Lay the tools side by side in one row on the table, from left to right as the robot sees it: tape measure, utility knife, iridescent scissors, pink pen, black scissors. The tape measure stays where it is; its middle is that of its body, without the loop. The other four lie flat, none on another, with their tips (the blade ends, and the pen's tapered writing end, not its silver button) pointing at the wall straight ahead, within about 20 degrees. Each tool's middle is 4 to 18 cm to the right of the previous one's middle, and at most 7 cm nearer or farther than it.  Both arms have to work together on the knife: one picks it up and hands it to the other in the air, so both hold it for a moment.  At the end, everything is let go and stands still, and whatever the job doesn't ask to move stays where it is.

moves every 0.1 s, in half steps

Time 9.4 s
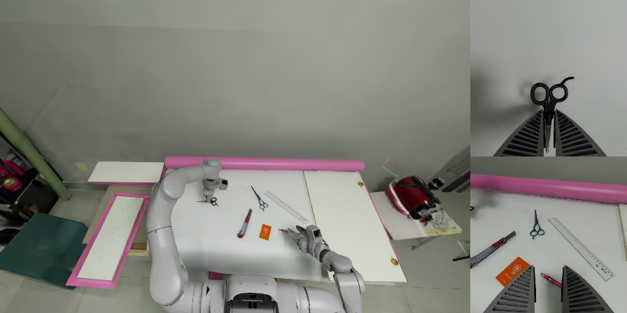C549 R582776371472565571594504533041e601754245 L467795420487599500503500400013e452661356

R517514511482478487500 L552500501499544499490
R516516510480478486500e633422565 L550500501499544499490
R517516511482478485500e609422566 L552500501499542499490e507500501
R516514513483478486500 L552500501499542499490
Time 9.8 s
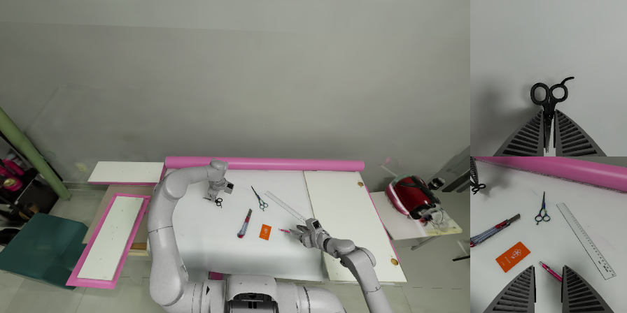C549 R584780372468576556589503546041e626741257 L475795421487599504474500403013e454660356

R509514511482476487500 L552504498497542497490
R504514507482476487500e567410563 L551504497499542499490
R509514508484476484500e561398558 L549504498499542499490
R506518506484476484500 L549502498499542499490
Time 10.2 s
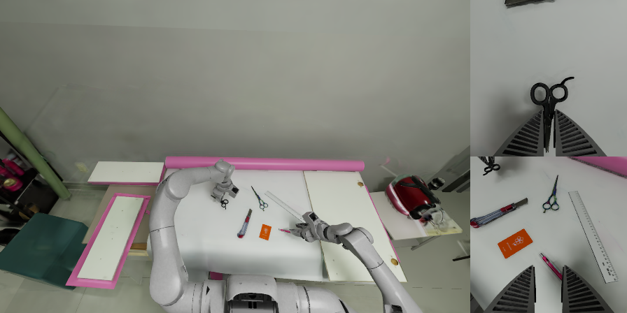C549 R585783374467585541580502560041e638725270 L485795421489599507448500415013e456660356

R507520504484476484500 L548500500499542499490
R509518506483478483500 L547502501499542499490
R507516507484478484500 L547502501497540500490
R507512513486476483500 L548502500497540500490
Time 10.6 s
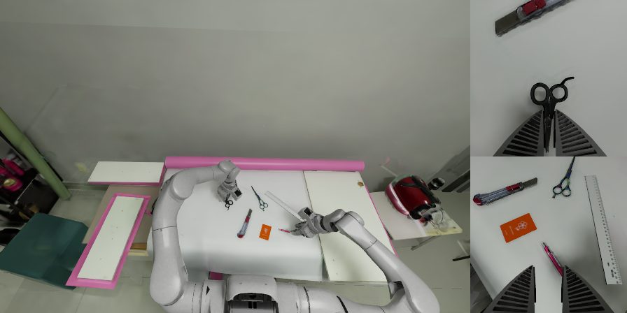C549 R585788372470592525570504571041e642711282 L493795422491599509426499433013e460661356

R509514511487476482500 L551502500499542499490
R511492531493476479500e496506592 L551502500499542499490
R511482542494472477500e488518600 L551502500499542499490
R510482544493468476500e482522606 L552502498499542499490
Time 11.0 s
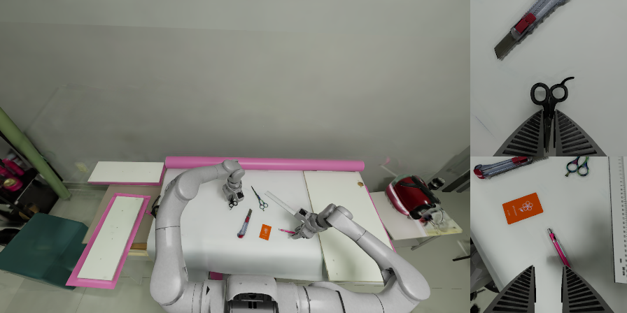C549 R587794370475596514563505577041e642711291 L500795423493599511412499453013e463663357

R504482547493464473500e476516612 L551502497499542499490
R500480548491462472500e474504615 L551504497499542499490
R497478548493462470500e472490610 L549504498499542499490
R499478550494462469500e471478606 L551510497497542500490
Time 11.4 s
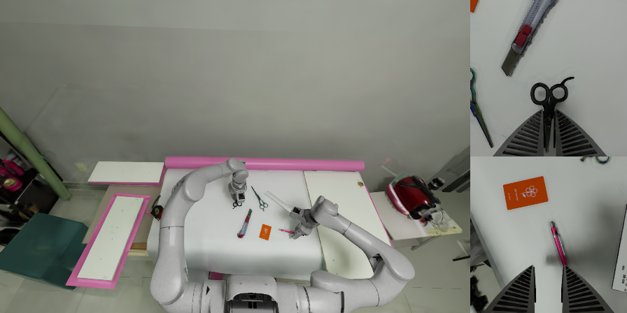C549 R588798372486599502549505587041e638714305 L510795425497599513401499484013e469667357

R502480547496462470500e471470598 L551516497497540500490
R504480544498468473500e475464582 L540530494496530499490e527542504
R502478544501474479500e482462564 L525536491497520497490e516538504
R497478540504484487500 L514538489497512500490
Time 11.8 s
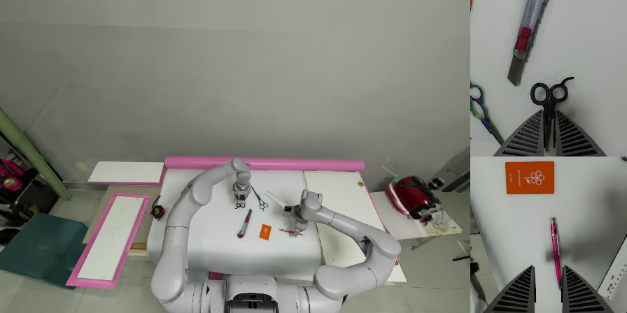C549 R590798375502600496533503594041e635710317 L516799425500599513400500501013e474673358

R497488525504490493500 L511528491497510500490
R497498511500492494500 L510524493499506499490
R500502506499492493500 L504520493
R500498508500492494500 L503516494
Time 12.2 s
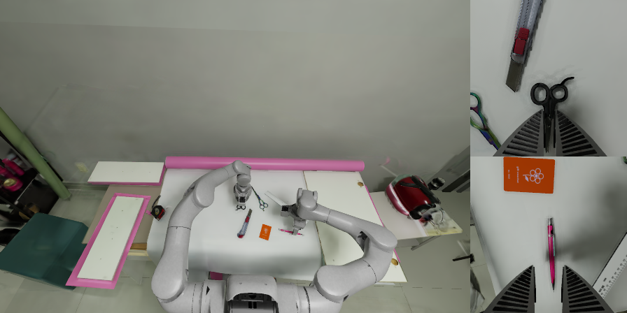C549 R590798377507600497528501596041e633708321 L517804424500599512400500505013e477676358

R499496510501494496500 L503516497
R500500506501494496500e496472518 L504514499
R501502504499494496500e494468520 L503514500
R500488520503496494500 L501512499
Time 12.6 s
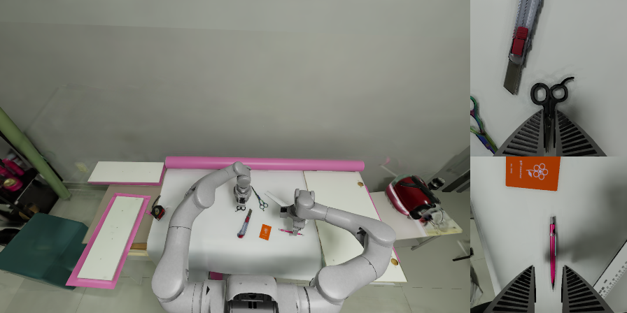C549 R590799377511599496523501597041e632704324 L517806424500599512400500505013e477678358

R499492516 L501508499
R499498504 L503504500
L503502497
L503502497
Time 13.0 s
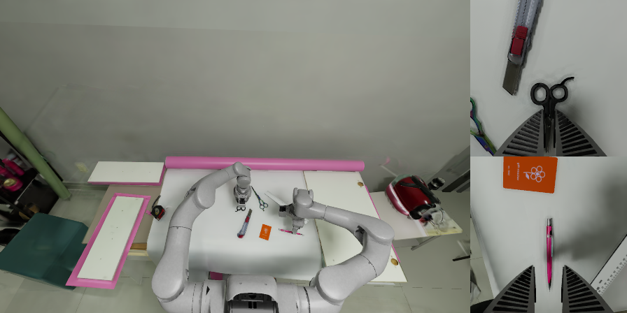C549 R590798378512599497523500597041e631703325 L517807424500599512400500505013e477679358

hold
hold
hold
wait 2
R501520499 L500500500500500500540
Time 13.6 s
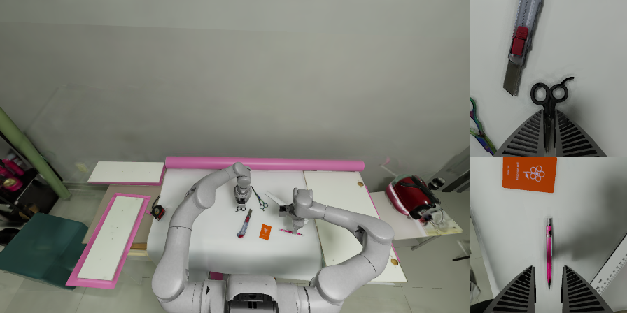C549 R590799379512599497523500597041e631703325 L517807424500599512400500505017e477678358

R501540499 L500500500500500500540
R499544496 L500480500500500500533
R496536496 L500466500500500500509
R496524496e499490504 L501466499
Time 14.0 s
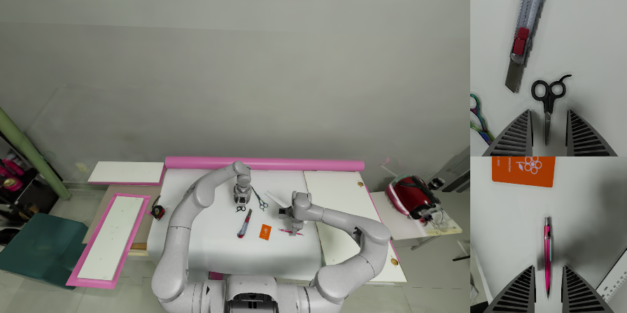C549 R590806378512599497523500597041e631706325 L517804424500599512400499505052e477676358

R496514496e500482506 L501470499
R497498511 L501472499
R496500507 L501476499
R499506499 L503480497
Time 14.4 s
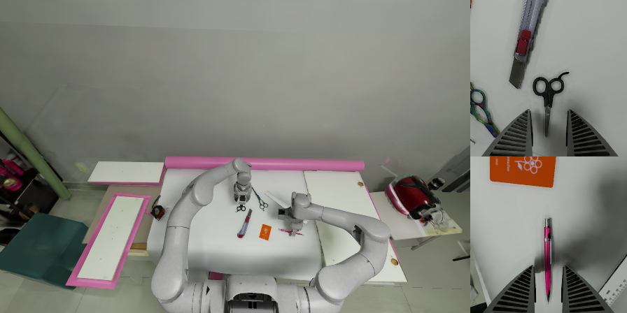C549 R590807379512599497523500597041e631704326 L517799424500599513400499505053e476673357

R497506497 L503482497
R497506497e500486503 L501484496
R497506494e501484504 L501486496
R497498508 L501486496
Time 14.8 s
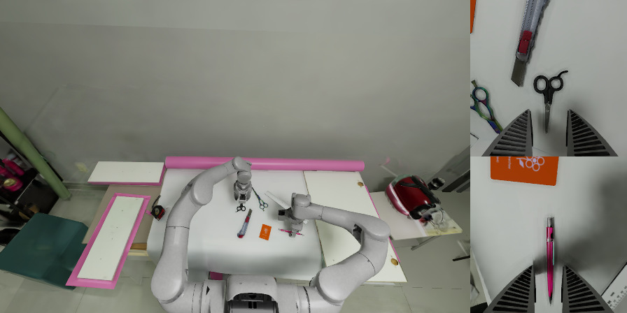C549 R590808378512599497523500597041e630703327 L517797425500599513400499505053e475672357

R496500504 L501486496
L501490496
L503496494
L503498494
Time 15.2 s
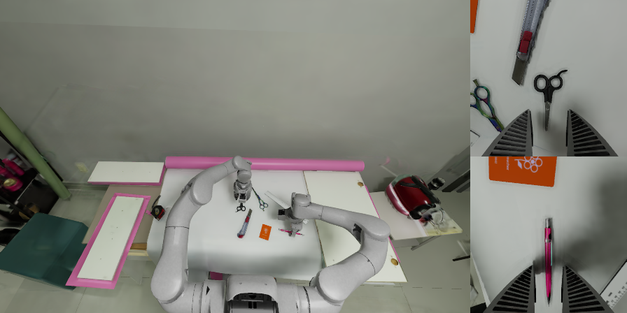C549 R590808378512599497523500597041e630703327 L517796425500599513400499505053e475671357

L503498494
L503498494
L503498494
hold
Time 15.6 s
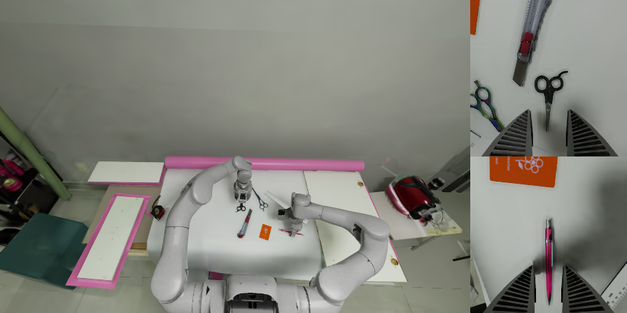C549 R590808378512599497523500597041e630703327 L517795424500599512400500505053e475671357

hold
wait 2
R500500500499500501460
R500500500499500501460
R501500499500500500478
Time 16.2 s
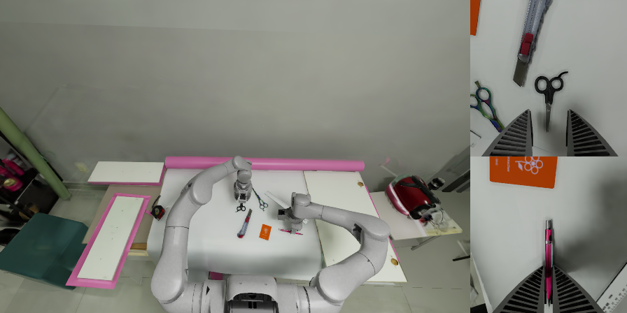C549 R590808379511599497523501597008e630703327 L517795424500599512400500505053e475671357

R501500499500500500492
R501500499500500500492
R503500500500500500492
R503480500
R501460501
